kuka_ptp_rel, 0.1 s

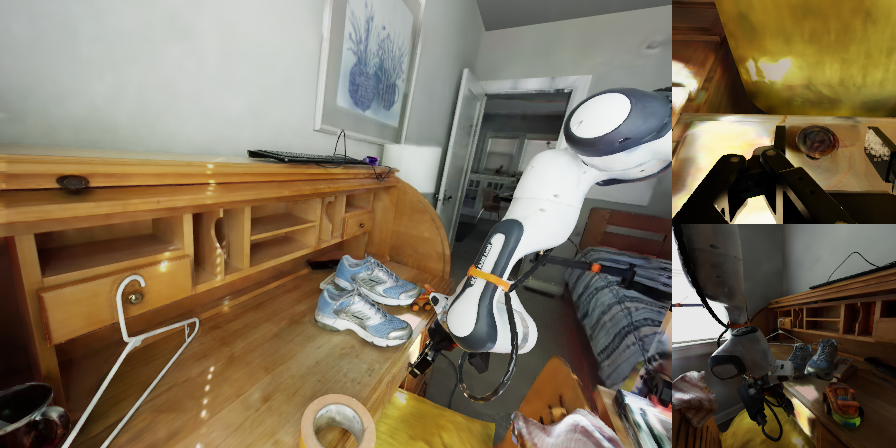R joints -46 49 20 -137 7 203 -41, 470 -190 56, 35 0 -94, 3 100 1, 62. Camera 371 475 592, 50 -83 -25, -84 -54 10

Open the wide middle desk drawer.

PTP_REL {A1 0.03, A2 0.05, A3 0.03, A4 0.06, A5 0.27, A6 0.00, A7 -0.20}
GRIP(61.5)
